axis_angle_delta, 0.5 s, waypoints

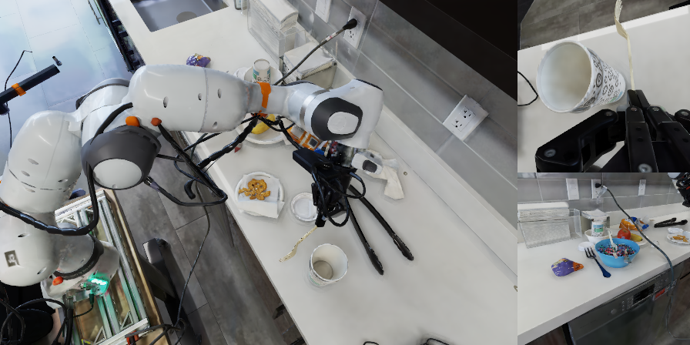R 590 -272 148, -47 -40 -79, 3 88 -47, 3. Camera 313 -444 880, 25 44 -86, 87 -49 0

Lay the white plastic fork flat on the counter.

position: 1.8 0.1 -9.6; rotation: -0.04 0.85 0.53 12.1; gripper: 0.0
